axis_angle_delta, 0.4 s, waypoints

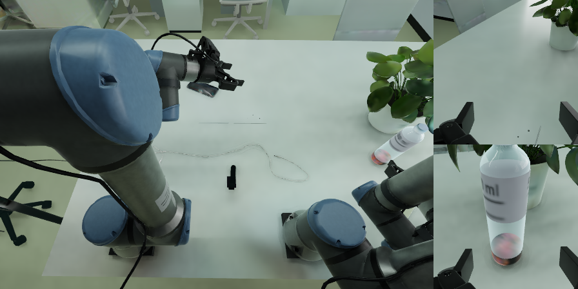R 202 -613 115, 86 -25 -45, -28 -96 0, 88. L 487 -57 247, 38 -82 -44, -91 -42 1, 88. Camera -108 -1 761, 51 2 -86, 1 -100 -1

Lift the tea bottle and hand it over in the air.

right position: 8.1 -1.4 -4.2; rotation: -0.45 -0.64 -0.62 0.1
left position: 0.0 0.0 0.0; rotation: -0.20 0.29 -0.94 0.1
